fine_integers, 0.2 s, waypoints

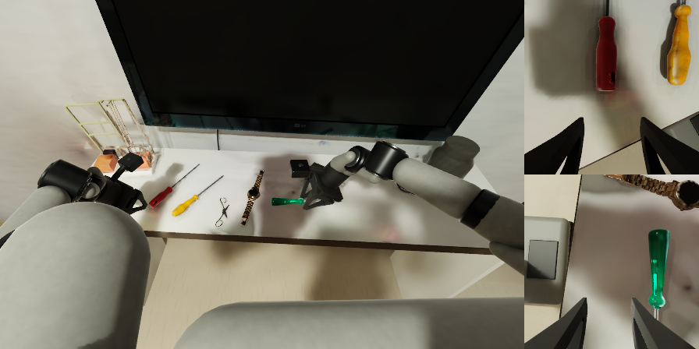R 488 -65 87, -3 50 -86, 100 6 -1, 35. L 502 389 72, 40 -23 -89, -49 -87 1, 45. Base. Camera 63 61 628, 70 -1 -72, -2 -100 0
48841,-6457,8719,-18621,-19706,-4962,3501,50207,38939,7246,28349,-7444,6936,4541,0,0,0

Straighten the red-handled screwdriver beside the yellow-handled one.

48835,-6457,8713,-18636,-19679,-4958,3588,50215,38947,7265,28367,-7449,6938,4650,987,-188,0
